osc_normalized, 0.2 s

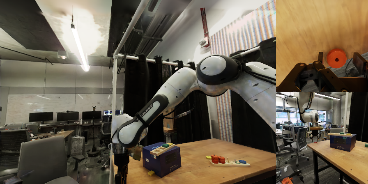R 514 356 21, -2 -2 -100, -86 51 1, 53. Camera -57 508 389, 90 -40 15, -40 -92 -5

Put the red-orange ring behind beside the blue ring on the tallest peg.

[0.003, -0.002, -0.018, 0.000, 0.000, 0.000, -0.29]
